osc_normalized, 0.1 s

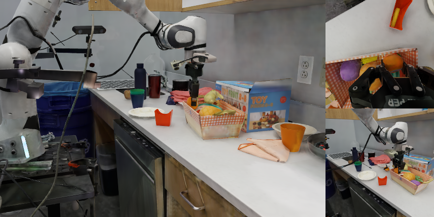R 661 -16 106, -2 0 -100, 35 94 0, 44. Camera 90 -1118 372, 36 91 -23, 93 -37 0

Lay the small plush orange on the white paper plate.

[0.000, 0.001, 0.005, 0.001, -0.008, 0.000, 0.92]
